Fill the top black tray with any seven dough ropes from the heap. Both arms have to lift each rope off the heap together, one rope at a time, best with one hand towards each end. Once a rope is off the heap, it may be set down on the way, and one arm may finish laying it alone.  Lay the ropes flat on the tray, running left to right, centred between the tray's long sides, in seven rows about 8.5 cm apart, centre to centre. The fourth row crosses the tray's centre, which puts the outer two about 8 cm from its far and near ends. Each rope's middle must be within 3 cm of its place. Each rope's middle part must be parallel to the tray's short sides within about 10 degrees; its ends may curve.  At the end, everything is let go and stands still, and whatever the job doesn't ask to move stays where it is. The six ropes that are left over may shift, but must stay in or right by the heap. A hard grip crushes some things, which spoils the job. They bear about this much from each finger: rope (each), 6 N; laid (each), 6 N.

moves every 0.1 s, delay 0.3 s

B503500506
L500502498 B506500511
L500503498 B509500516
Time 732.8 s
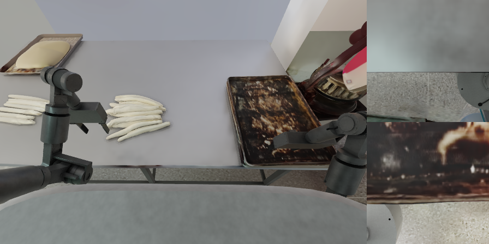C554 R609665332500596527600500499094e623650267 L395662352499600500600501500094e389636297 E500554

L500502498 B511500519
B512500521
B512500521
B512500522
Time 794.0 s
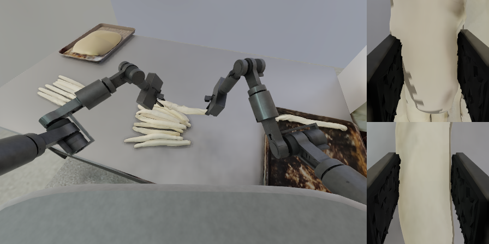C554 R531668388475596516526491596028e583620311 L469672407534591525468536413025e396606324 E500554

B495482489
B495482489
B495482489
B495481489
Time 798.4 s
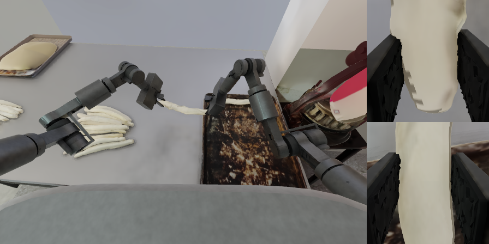C554 R531667388475596516526491596028e583620311 L469672407534591525468536413025e396606324 E500554

B499481490
B500481489
B500480489
B500480489
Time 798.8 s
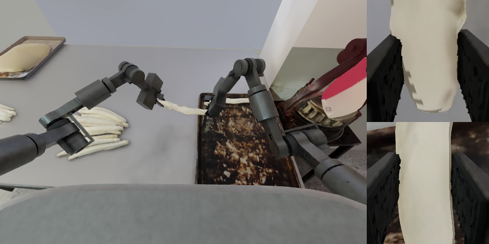C554 R531667388475596516526491596028e583620311 L469672407534591525468536413025e396606324 E500554

B500480489
B501481489
B501481490
B501481489
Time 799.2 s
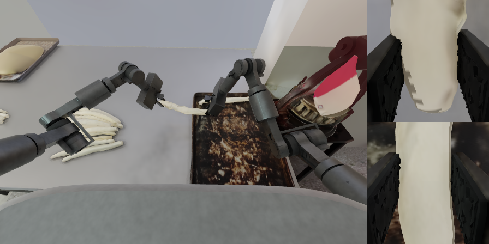C554 R531667388475596516526491596028e583620311 L469672407534591525468536413025e396606324 E500554

B501481489
B501480489
B501480489
B501481489
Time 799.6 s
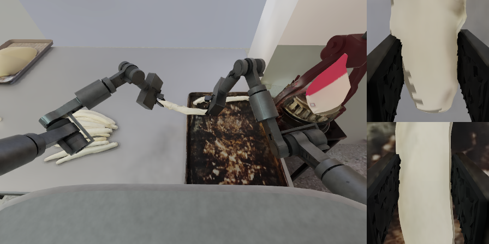C554 R531667388475596516526491596028e583620311 L469672407534591525468536413025e396606324 E500554

B501481490
B501481490
B500481489
B500481489
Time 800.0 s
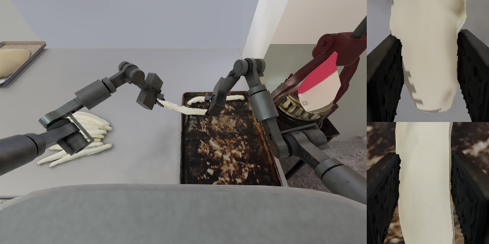C554 R531667388475596516526491596028e583620311 L469672407534591525468536413025e396606324 E500554

B500485492
B501490495
hold
hold
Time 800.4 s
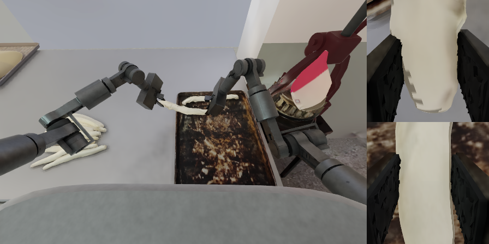C554 R531667388475596516526491596028e582620311 L469672407534591525468536413025e395606323 E500554

hold
hold
hold
R506500502501499500500 L506500501500499500500
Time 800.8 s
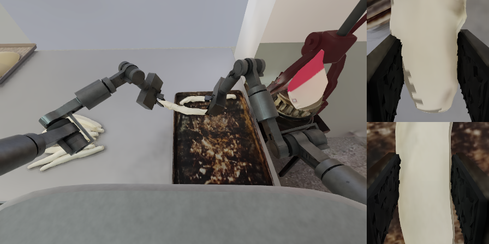C554 R531667388475596516526491596028e583620311 L469672407534591525468536413025e397606324 E500554

R511500504501498500500 L511500501501498500500
R513501504 L512500501
R512502504501498500500 L511500501501499500500
R513502505 L512500501501498500500
R513502504501499501500 L511500500
R513501504501498501500e504504497 L511500500501498501500
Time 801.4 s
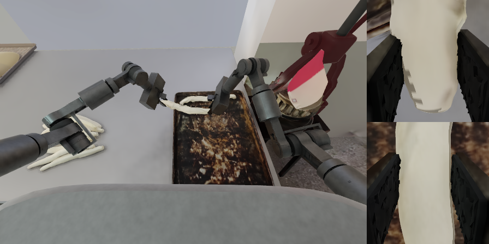C554 R535667389474595517523489597028e586621311 L473672407533590527470537412025e399606324 E500554

R514501505501498500500e502503498 L512500500502498501500e512506497
R512501504501499500500 L511500500502498500500e511506496
R512502504502498500500 L511500500
R513502505 L512500500501498500500
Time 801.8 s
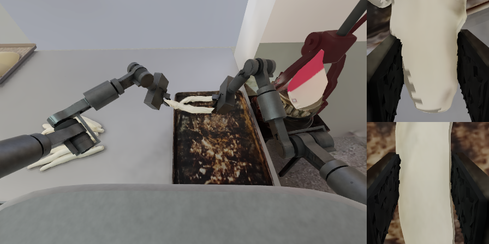C554 R541667392473595518520487597028e589621311 L478672408532590530472539412025e403606324 E500554

R512502505501498500500 L511500500
R512501505501498500500 L511500500502498500500
R513501505502498500500 L511500500502497500500
R512501505502498500500 L510500500
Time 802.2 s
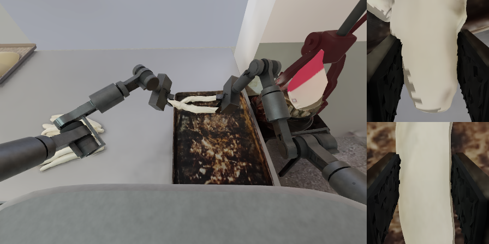C554 R546669393473595518517486598028e592622310 L482672407531590532475540412025e407608323 E500554

R512502505501498500500 L511500500501498501500
R513501505501498501500 L512500500502497501500
R513501505501498501500e502501499 L511500499
R513501505501498500500e501501499 L510500499501498500500
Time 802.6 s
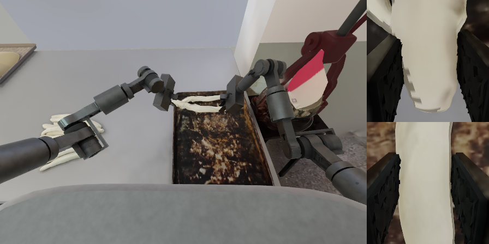C554 R551669395472594519514484598028e595622310 L487672408529589535478542412025e411608322 E500554

R512502505501498500500 L512500500502497500500e513505495
R511501505502497500500 L512500500502498500500e513505495
R512501505 L511501499501498500500
R513501505501498500500 L511500500501497500500
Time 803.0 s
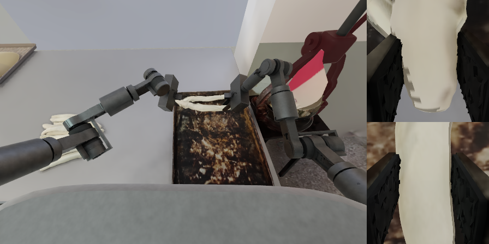C554 R556669397471594520510482598028e597622311 L492671408528588539481545413025e415609321 E500554

R512501505502498500500 L511500500502498500500
R512501505502498501500 L512500499502498500500
R513502506501498501500 L512501499501498501500
R512502505501498500500 L511501500501498501500
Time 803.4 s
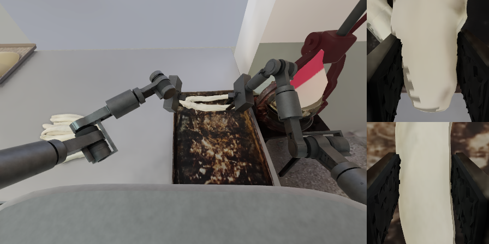C554 R561669399470593522507480598028e600622311 L496671408526587542484547413025e420610320 E500554

R512502505502498500500e502500500 L511502500502498500500
R512504505502498500500e502501499 L512503500502498500500
R511506504501498500500 L511504499501498500500
R510507504 L510506499501498500500
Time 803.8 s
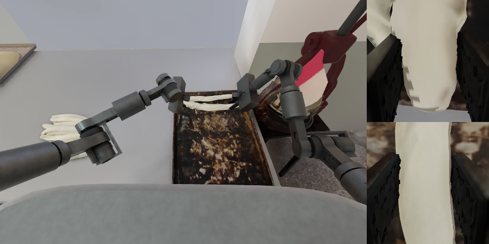C554 R566670401469592523503477597028e603622311 L501672408524586545487548414025e425610319 E500554

R509509505501498500500 L509509500501498500500
R508509504 L508509499501498500500
R507510503501498500500 L506510499501498500500
R505512503 L504512499501498501500
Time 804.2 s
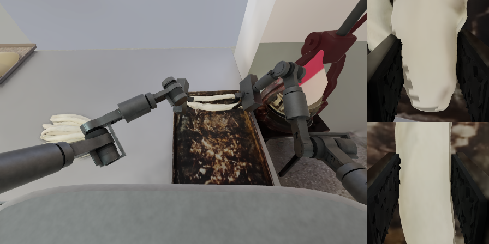C554 R570673403468592523501476597028e605622311 L505675408523586547489550414025e429610318 E500554

R504512503501499501500 L503511498
R503512502 L502511498501499500500
R503514501501499500500 L500513499e503509493
R502513500 L499514499
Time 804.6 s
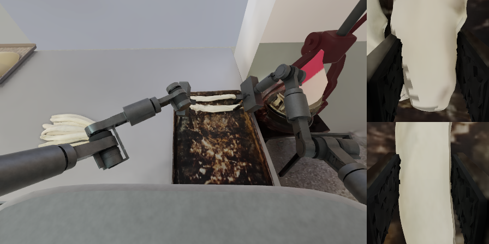C554 R572678405467591524498474597028e606622310 L507679407521585548491551414025e432611316 E500554

R501511499 L500511499
R500509500e495502498 L499509500
R500507500e494501499 L500506500
R500505499 L500505499
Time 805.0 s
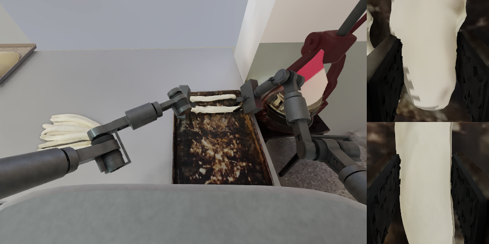C554 R574682406467591525498472596028e606624309 L506684407520585549492552415025e433613314 E500554

R500503499500500500514 L500502500501500500512
R500501500500500500514 L500501500501500500512
R500500500500500500505
hold
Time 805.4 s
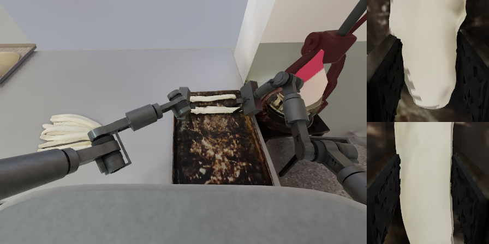C554 R574684405467591525498472596037e605624309 L506686407521584549492552415033e433614313 E500554

hold
hold
R502495499 L499495497
R504490497 L498490494
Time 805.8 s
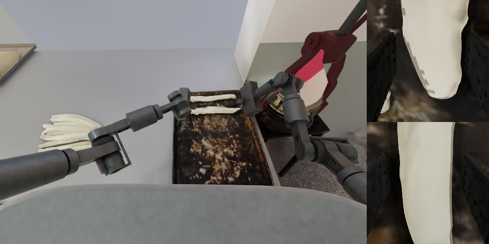C554 R574685405467591525498473596042e606624308 L507686407521584550492552415037e433615313 E500554

R504489497 L496490494
R502489497 L495490494
R500488496 L494490494
R500489496 L494491495
R496492495 L492491496499500500500
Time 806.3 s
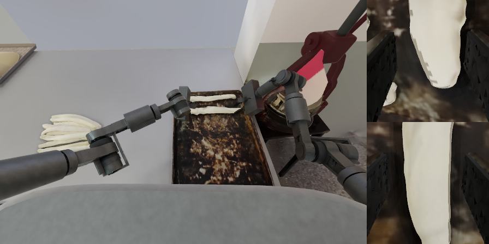C554 R575680404467591525498473596042e606624308 L506681405521584550492553415037e430616313 E500554

R491495495 L490491497498501500500
R489497495499501500500 L490492498
R488498495 L488494499498501500500
R488498495499501500500 L487496499498502500500
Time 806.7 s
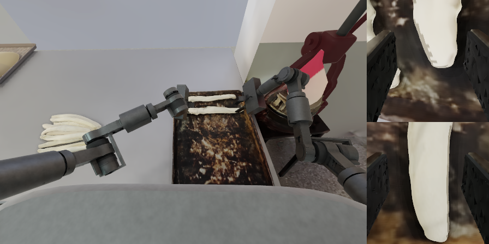C554 R573676402467591525498473596042e605625308 L503678402521585549491551414037e426617313 E500554

R488499495 L487496499498502500500
R488500495499501499500 L487498498498502501500
R488501494498501499500 L485499499498501501500
R488500495 L486499499498501500500
